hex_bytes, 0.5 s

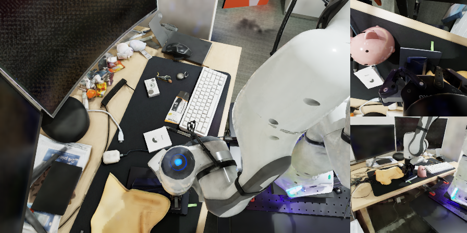R 4 805 132, 0 100 0, -1 0 -100, 75. Camera 839, 0 89 46, 100 0 0

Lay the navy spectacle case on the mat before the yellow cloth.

7EF7FC8008037FE803B63
